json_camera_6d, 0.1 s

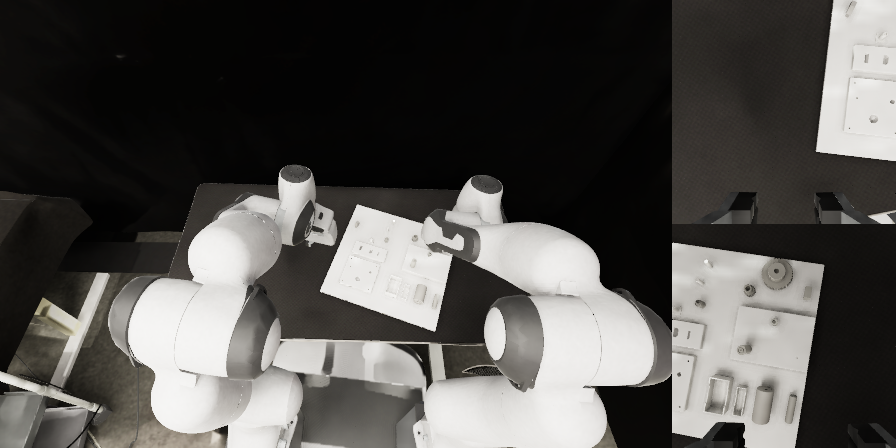R 336 67 1085, -1 56 83, 98 16 -9, 56. L -99 48 1080, -3 58 82, 97 21 -11, 31. Camera 1152, 1 -57 -82
{"right": {"position": [0.336, 0.067, 1.085], "rotation": [0.184, -0.812, 0.553, 0.983, 0.159, -0.093], "gripper": 0.056}, "left": {"position": [-0.099, 0.048, 1.080], "rotation": [0.239, -0.790, 0.565, 0.970, 0.213, -0.113], "gripper": 0.031}}

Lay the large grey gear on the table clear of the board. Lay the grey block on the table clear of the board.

{"right": {"position": [0.335, 0.054, 1.132], "rotation": [0.227, -0.799, 0.557, 0.974, 0.197, -0.113], "gripper": 0.057}, "left": {"position": [-0.074, 0.037, 1.117], "rotation": [0.286, -0.771, 0.569, 0.958, 0.244, -0.152], "gripper": 0.033}}
